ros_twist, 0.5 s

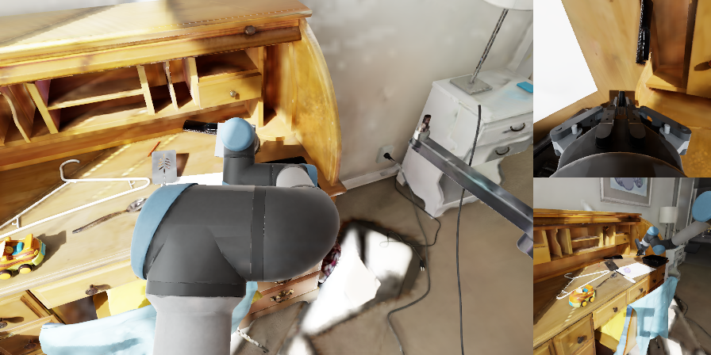R 880 -337 85, 58 -38 -72, 60 -41 69, 14. Camera 126 -7 759, 64 -32 -70, -44 -90 1

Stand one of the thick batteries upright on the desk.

twist: {linear: {x: 0.073, y: 0.060, z: -0.026}, angular: {x: -0.71, y: 0.33, z: 0.69}}
gripper: {position: 0.000}
